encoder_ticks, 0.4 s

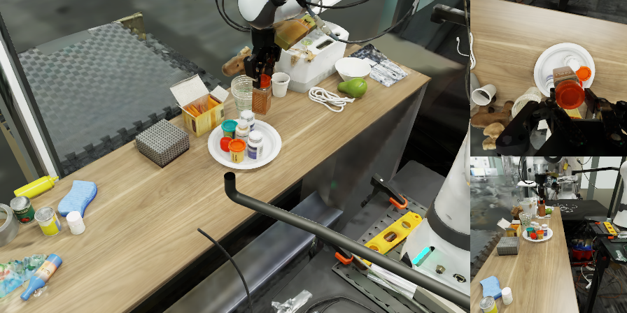R joints 16 15 -19 -121 7 135 -19, 572 -25 242, -1 1 -100, -17 99 2, 43. Camera -88 680 912, 52 -48 -70, -68 -73 0
2231,2219,1828,669,2133,3584,1835,43

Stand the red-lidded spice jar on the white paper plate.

2229,2253,1827,670,2134,3618,1829,3
